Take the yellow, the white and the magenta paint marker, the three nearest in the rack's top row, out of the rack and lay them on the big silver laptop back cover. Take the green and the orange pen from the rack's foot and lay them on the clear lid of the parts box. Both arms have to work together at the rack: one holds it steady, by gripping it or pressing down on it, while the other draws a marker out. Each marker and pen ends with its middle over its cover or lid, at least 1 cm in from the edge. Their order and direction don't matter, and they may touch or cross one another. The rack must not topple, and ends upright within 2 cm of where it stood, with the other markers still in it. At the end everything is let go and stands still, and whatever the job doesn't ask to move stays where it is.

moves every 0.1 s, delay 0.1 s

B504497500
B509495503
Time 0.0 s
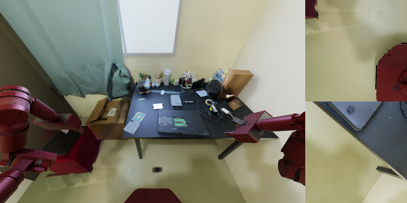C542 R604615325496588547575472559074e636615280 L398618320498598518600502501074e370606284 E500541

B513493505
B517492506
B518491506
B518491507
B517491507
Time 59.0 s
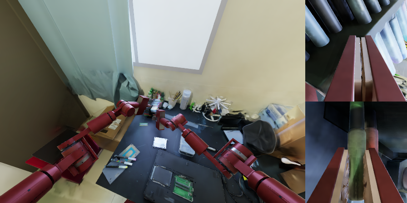C542 R507664393471559575503422562007e577617285 L495641403555559559541419543000e416599300 E500541

hold
R509498496
R518495493
R525495491
R527495490
R528495490
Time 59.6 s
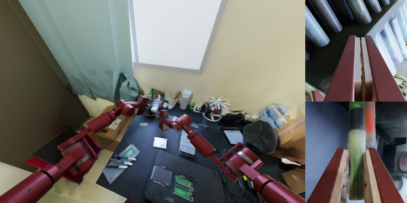C542 R514662390471559576503422562007e584621282 L495641403555559559541419543000e416599300 E500541

R527494490e520513486
R526489491499501501500e517510488
R523484491497501502500
R518472492495500502500
R513463493492500504500
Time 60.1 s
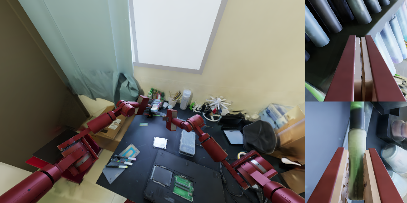C542 R527655385471561574505424565007e595626278 L495641403555559559541419543000e416599300 E500541

R517468484489501506500
R524479474487501507500
R527492468487501507500
R527499465487501508500e517508486
R528503464486501507500e517509484
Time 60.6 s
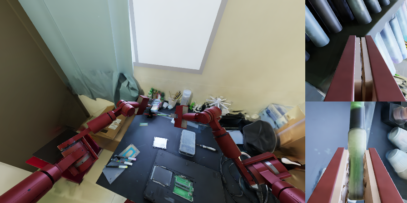C542 R538643373464571561515440579007e603624279 L495641403555559559541419543000e416599300 E500541

R528503464486501507500
R528503464487501507500
R528503464487501507500
R527503464486501508500
R527503464486500508500
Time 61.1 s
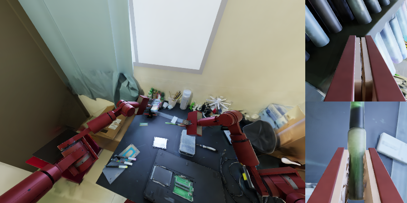C542 R552644354454578542522464591007e613628271 L495641403555559559541419543000e416599300 E500541

R528503464487500507500
R528502464487501507500
R525504467487501506500
R523506469488501506500
R518512475491501505500
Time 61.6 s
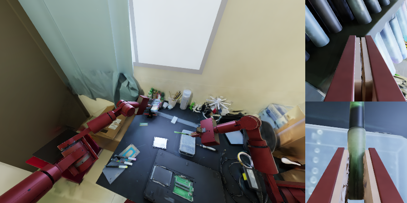C542 R565645336444579524526490596007e623629262 L495641403555559559541419543000e416599300 E500541

R514518481493500504500
R508520489496500502500
R504520495
R502517498
R501513499
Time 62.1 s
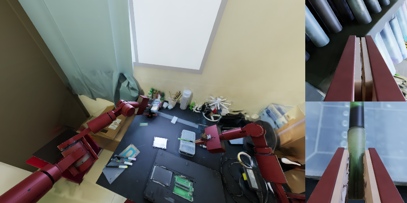C542 R571654329440578518528499596007e627631254 L495641403555559559541419543000e416599300 E500541

R500506499
R500502499
hold
hold
hold
R500500500499500500514
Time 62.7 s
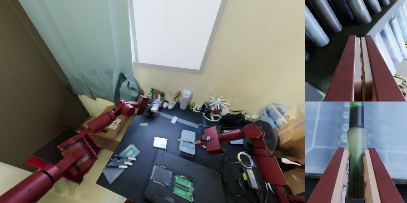C542 R571656328440578518528499596007e627631253 L495641403555559559541419543000e416599300 E500541

R500500500499500500514
R500501500500500500506
hold
hold
hold
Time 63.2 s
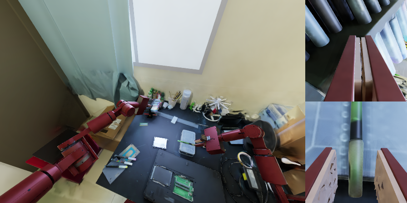C542 R571656328440578518528500596020e627631254 L495641403555559559541419543000e416599300 E500541

R502489500
R503478499
R500465503502500500500
R497457506504499499500
R479471520510499495500
R461489532515498492500
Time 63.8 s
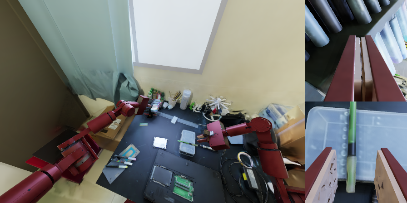C542 R570642331442579521527494596020e626629260 L495641403555559559541419543000e416599300 E500541

R452502535517498492500
R451507535517498492500
R451509534517498492500
R451509535517498492500
R452510535517498492500
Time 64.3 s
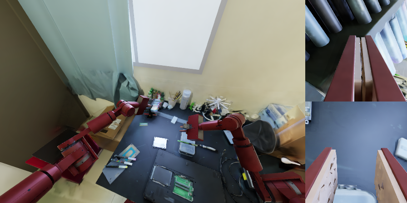C542 R546644349453577543521462590020e612629269 L495641403555559559541419543000e416599300 E500541

R451509535517498492500
R451509534516498492500
R451508534516498492500
R452508533516498492500
R454508532516498492500
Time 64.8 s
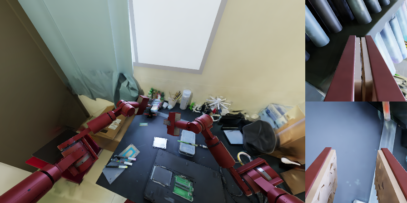C542 R521649368463567564510434575021e595628274 L495641403555559559541419543000e416599300 E500541

R461508530514498493500
R467508529512499494500
R487510526508499496500
R503512522504499498500
R512511517
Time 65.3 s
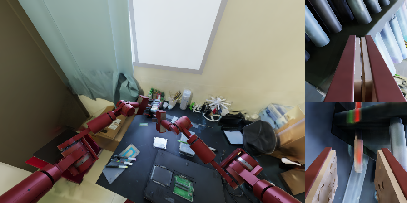C542 R506654383467556576501420559021e582624278 L495641403555559559541419543000e416599300 E500541

R510508512
R506505506
R502502502
R500500500
hold
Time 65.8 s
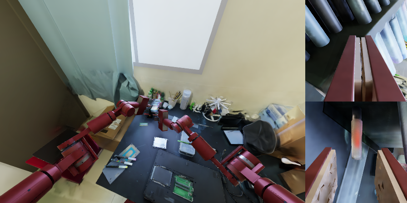C542 R510657388468556577501419559021e583623281 L495641403555559559541419543000e416599300 E500541

hold
R495504504
R489506508
R485507511
R484507512500501499500
R488507512
R491507512
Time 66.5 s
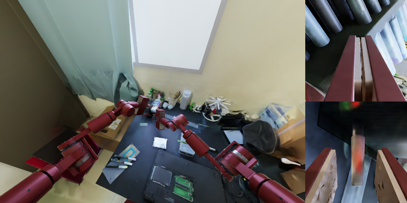C542 R505661393469556577501419559021e577618284 L495641403555559559541419543000e416599299 E500541

R498507510
R503506509e493496501
R505505507e495499499
R504503505
R502502502500500500494
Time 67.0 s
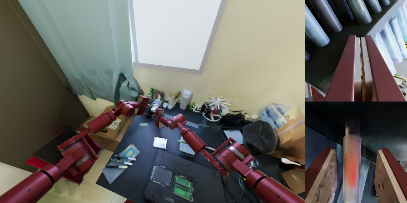C542 R506664398469556577500419559021e572615286 L495641403555559559541419543000e416599299 E500541

R500500500500500500494
R500500499500500500490
R500500500500500500491
R500501500500500500494
R500500500500500500495
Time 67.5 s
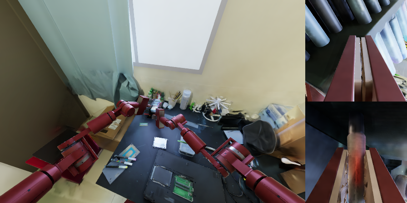C542 R506665398469556577500419559007e572615286 L495641403555559559541419543000e416599299 E500541

R500500500500500500495
R500501500500500500495
R500501500500500500495
R502500500501499501504
R505501500
R507500500
R509499498
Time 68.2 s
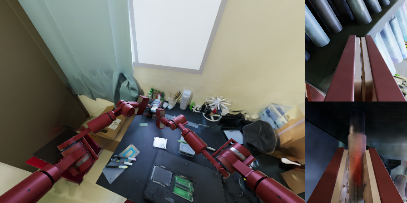C542 R506665398468555577500419558007e574616285 L495641403555559559541419543000e416599299 E500541

R506500499
R502500500
hold
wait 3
R509499497
R518497494
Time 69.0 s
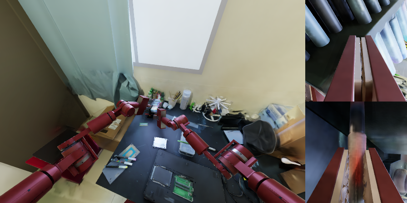C542 R509664397468555577500418558007e577618284 L495641403555559559541419543000e416599299 E500541

R525495492
R527495491
R528495491
R528495491
R526491492498500501500
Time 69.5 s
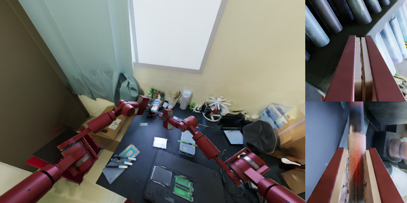C542 R521661393468555577500418558007e588624280 L495641403555559559541419543000e416599300 E500541

R524486492
R518473493495500502500e511500499
R513464494492501504500e505494507
R517468486489501506500
R524477477486501507500
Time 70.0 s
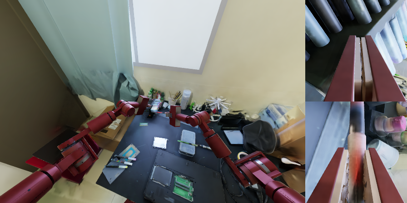C542 R531648388465560572504425566007e597625279 L495641403555559559541419543000e416599300 E500541

R528490471485502507500
R528498467486502507500
R529503465485501507500
R529503466485501507500
R529503466485502507500
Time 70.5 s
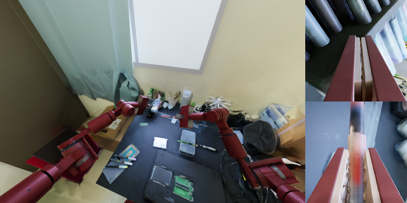C542 R547644370457574553516449584007e608625276 L495641403555559559541419543000e416599300 E500541

R529503465485502507500
R529502466486501508500
R528503466486501508500
R528503465485501507500
R528502466485501507500
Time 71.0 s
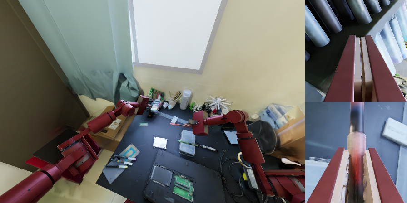C542 R560645353448578535523473594007e618626271 L495641403555559559541419543000e416599300 E500541

R526504469487502506500
R524507471488502506500
R519513477490501505500
R514518483492500504500
R508520489496500502500
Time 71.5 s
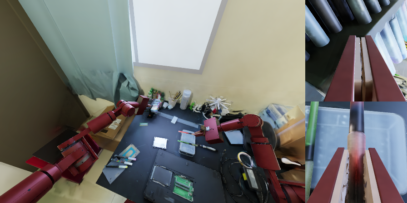C542 R572649339441578520527497596007e625627264 L495641403555559559541419543000e416599300 E500541

R504520495
R501516498
R500512499
R500506499
hold
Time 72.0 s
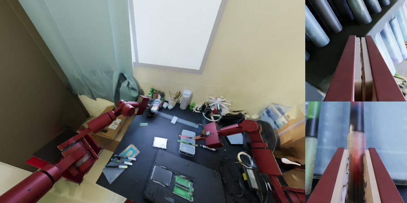C542 R574657337439578518527499596007e626629259 L495641403555559559541419543000e416599300 E500541

hold
hold
R500501500499500500514
R500501500499500500514
R500500500500500500506
